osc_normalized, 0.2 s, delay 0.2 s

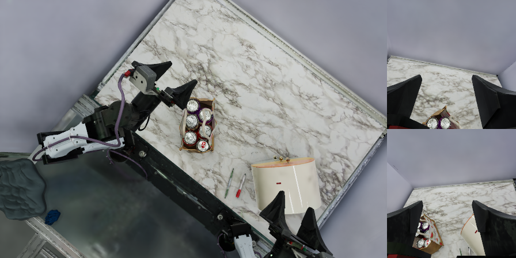R 205 -231 537, 99 16 0, 15 -95 -26, 89. L 293 202 498, 100 -4 5, -6 -94 32, 90. Camera 155 47 1204, 6 5 -100, 62 -78 0

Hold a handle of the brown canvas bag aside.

[0.035, 0.135, -0.114, -0.056, 0.121, 0.077, -0.75, -0.003, 0.035, -0.107, 0.048, 0.136, -0.014, -0.87]
